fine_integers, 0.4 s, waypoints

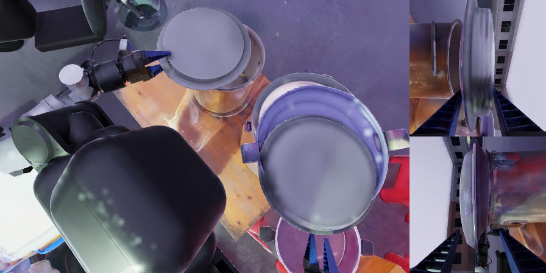R 257 -350 371, 74 67 0, 0 0 -100, 66. L 312 319 337, 95 -30 -5, 5 -1 100, 51. Camera 130 -58 958, 15 17 -97, 74 -67 0
25749,-35028,37119,-14668,6557,-6519,6604,31232,31903,33730,13783,10155,9555,5051

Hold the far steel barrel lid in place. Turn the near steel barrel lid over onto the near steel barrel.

25699,-35015,36390,-14666,6548,-6521,10022,31119,31765,34582,13684,10023,9590,844
